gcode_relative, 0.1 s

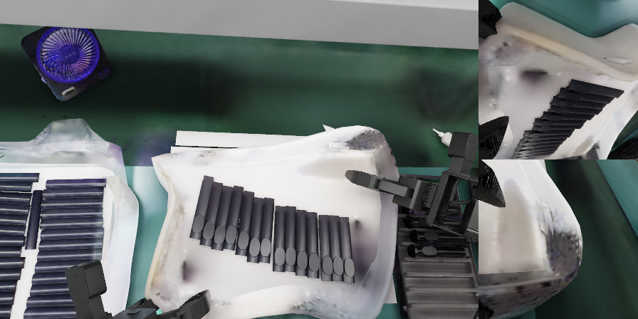R 372 -163 114, 51 43 -75, 2 -87 -49, 92. L 145 200 122, 41 -62 -67, 1 -73 68, 92. Camera 143 203 822, 35 -14 -93, -4 -99 13

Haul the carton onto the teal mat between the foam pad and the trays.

T1 G91 G1 X0.2 Y-1.2 Z-0.6 A-0.3 B0.0 C0.0 S92.4
T2 G91 G1 X-0.5 Y1.5 Z-0.7 A0.2 B0.1 C0.1 S92.4
